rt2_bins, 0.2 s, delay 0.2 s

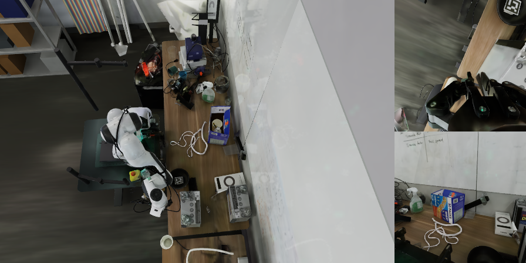R 235 -472 288, 0 -3 -100, 92 39 -1, 25. Camera 450 -806 2053, 2 45 -89, 100 -7 -1

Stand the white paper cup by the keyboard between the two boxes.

0 124 92 111 128 128 139 180
